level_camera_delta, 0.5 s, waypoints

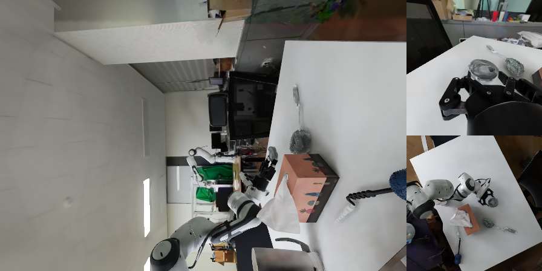R 855 289 -158, -33 44 -83, -93 -1 37, 77. Camera 368, 95 -7 -32, 8 100 0

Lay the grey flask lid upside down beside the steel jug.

R582492576481526442460
